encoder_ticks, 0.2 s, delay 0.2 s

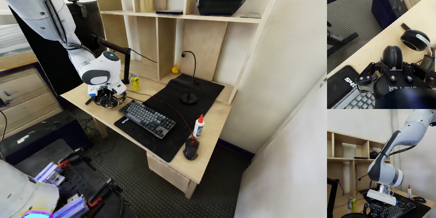R joints -5 24 26 -132 36 157 23, 484 247 61, -3 42 -91, 62 72 31, 55. Camera 161 -418 555, 62 45 -65, 58 -81 -1
1989,2326,2349,541,2452,3837,2305,55

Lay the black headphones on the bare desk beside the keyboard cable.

1993,2343,2352,540,2459,3869,2295,15
